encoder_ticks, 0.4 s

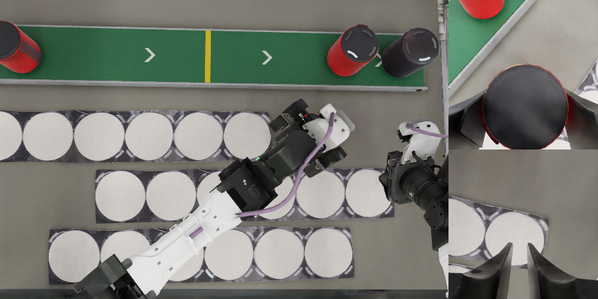R joints -17 88 60 -35 -13 -25, 331 -377 91, 48 10 -87, 19 -98 -1, 19. L joints -52 140 119 -8 -1 0, 419 -217 106, 55 -68 -49, -78 -63 0, 80. Camera 303 -12 878, 10 -3 -99, 1 -100 3
1859,3051,2733,1649,1897,1769,19,1460,3644,3398,1963,2038,2052,80

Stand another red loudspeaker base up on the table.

1859,3051,2733,1649,1897,1769,18,1460,3658,3354,2013,2033,2051,60
